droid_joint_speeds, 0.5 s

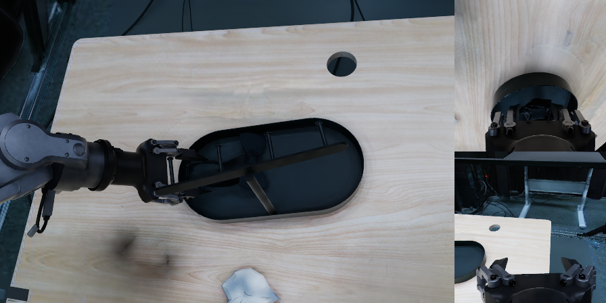R joints -83 42 19 137 59 -34 35, 423 -203 202, 81 13 -57, 14 -99 -1, 90. L joints -21 -36 98 -75 129 10 -33, 503 227 34, 20 -57 -80, 98 19 11, 52. Camera 291 -1 706, 34 26 -90, 10 -97 -24

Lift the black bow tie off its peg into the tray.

[0.00, 0.00, 0.00, 0.00, 0.00, 0.00, 0.00, 0.00, 0.00, 0.00, 0.00, -0.02, 0.01, -0.01, 0.02, 0.45]
